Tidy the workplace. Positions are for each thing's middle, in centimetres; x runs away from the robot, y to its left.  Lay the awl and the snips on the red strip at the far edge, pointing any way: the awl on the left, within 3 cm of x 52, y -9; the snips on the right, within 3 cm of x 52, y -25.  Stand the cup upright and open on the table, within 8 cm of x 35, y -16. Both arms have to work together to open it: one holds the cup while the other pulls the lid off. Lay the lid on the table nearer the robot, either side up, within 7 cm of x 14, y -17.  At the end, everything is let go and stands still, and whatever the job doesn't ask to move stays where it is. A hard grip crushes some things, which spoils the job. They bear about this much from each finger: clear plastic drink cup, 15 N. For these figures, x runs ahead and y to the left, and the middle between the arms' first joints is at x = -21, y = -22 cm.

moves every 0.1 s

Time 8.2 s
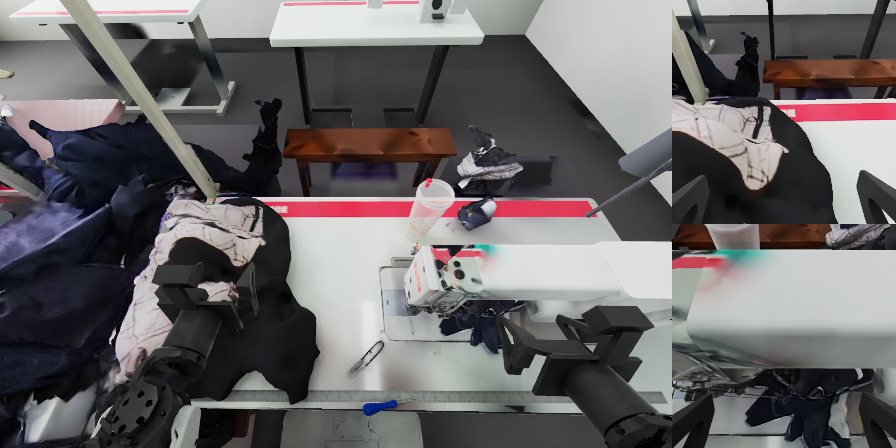C559 R573604268502560580600499498089e565587117 L449602290501535594600501498089e452593130

L511504496496503500460
R498501499 L519505494493505500460
R498501499 L537511489488510501468
L545513486486513502489
L549516484484515503500
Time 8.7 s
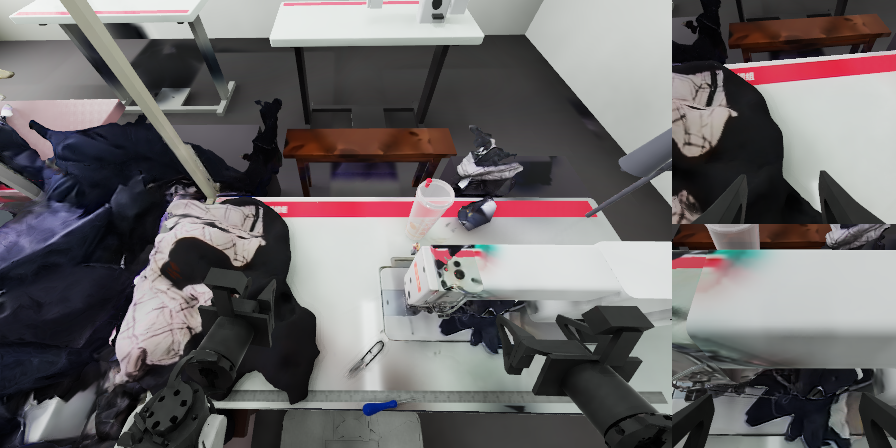C559 R573604268502560580600499498089e565587117 L467610283515553583599499483043e449593130

L547517483484515504500
L545517483486517505500
L542518482488518505500
L537522478490519506500
L534526476491520506500
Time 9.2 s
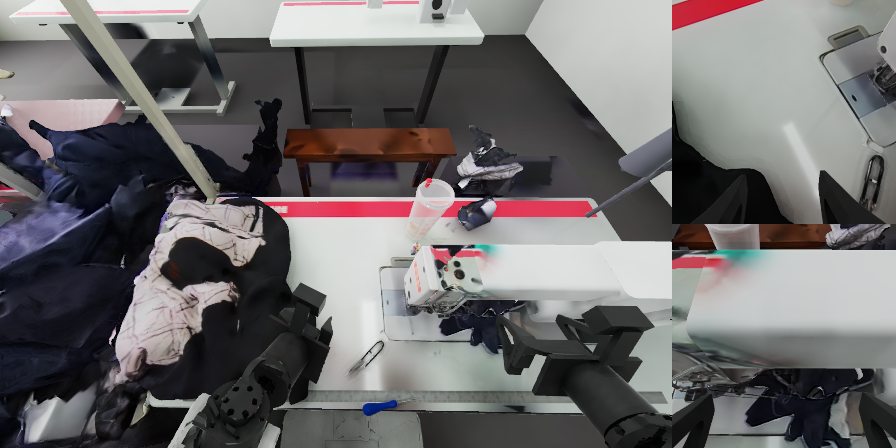C559 R573604268502560580600499498089e565587117 L492621270534572560588498453043e437594136

L529528474493521506500
L525528474495522506500
L522527475496522507500
L522527475496522507500
L520528484498518506500
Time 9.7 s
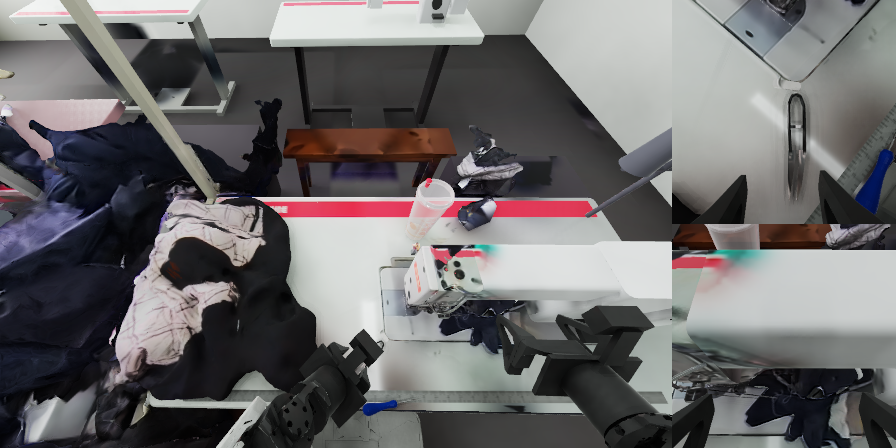C559 R573604268502560580600499498089e565587117 L508637253546582535563497423043e419592146

L518530492499514504500
L512527502500507503500
L509521508501503501500
L505509510
L503500508
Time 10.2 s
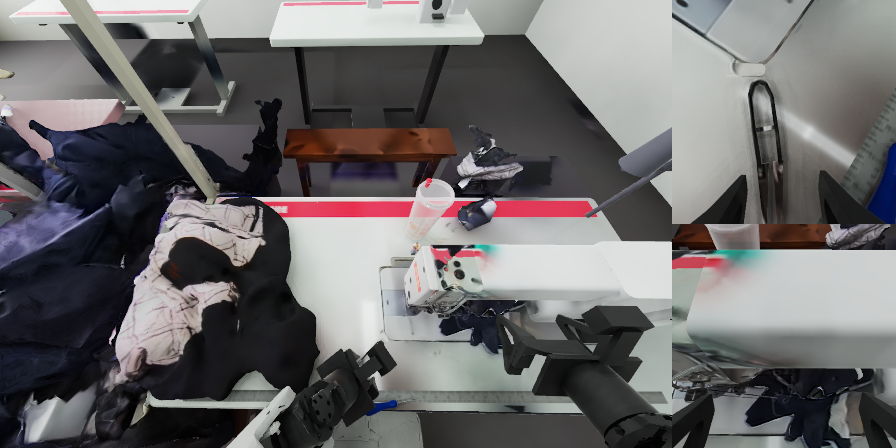C559 R573604268502560580600499498089e565587117 L512650251546584528555498416043e417593153

L500496506
L500495506
L500495506
L500496505
L500497503
hold
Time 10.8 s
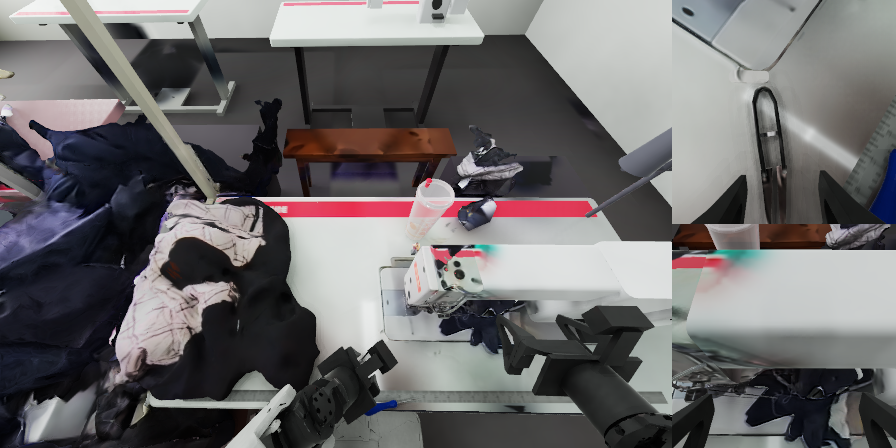C559 R573604268502560580600499498089e565587117 L513649252546584529555498416043e418594153

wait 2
L502500503
L503501505
L504501507
L504501507
L503502505
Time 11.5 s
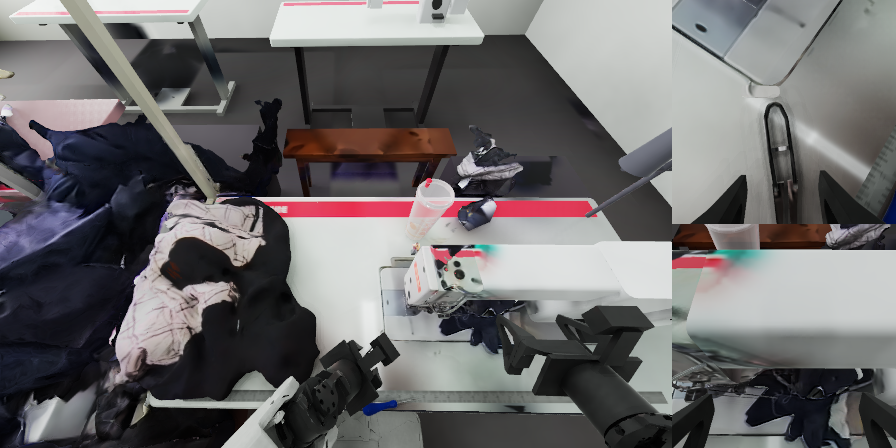C559 R573604268502560580600499498089e565587117 L514648255547583530555499417043e419595155

L504502504
L504503504
L504504505
L503504504e510503500
L502505502e510503497
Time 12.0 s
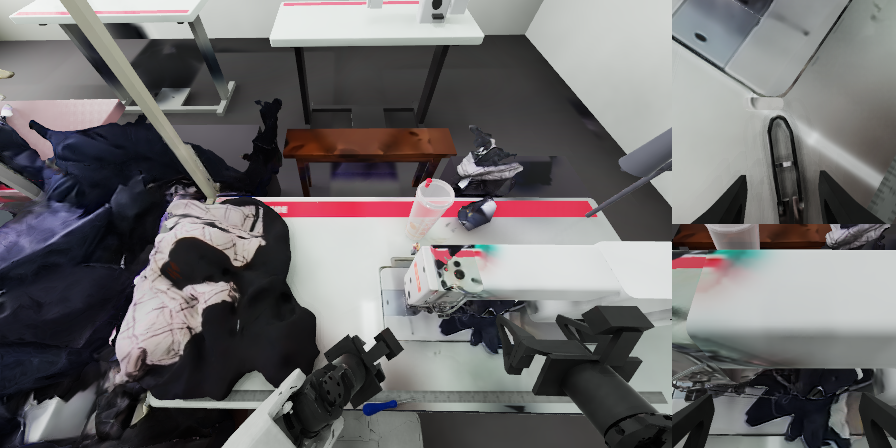C559 R573604268502560580600499498089e565587117 L516649257547583530555500416043e421596157

L503507500
L501508499
L499510498
L499509498
L499508498
